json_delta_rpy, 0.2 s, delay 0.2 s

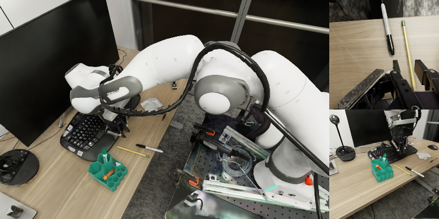R 625 117 111, -46 -2 -89, -2 100 -1, 30. Camera 257 453 831, 29 -57 -77, -89 -45 0

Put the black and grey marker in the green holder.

{"arm": {"position": {"x": -3.9, "y": -2.3, "z": -6.3}, "rotation": {"roll": -0.3, "pitch": 1.0, "yaw": 2.2}, "grip": 0.35}}
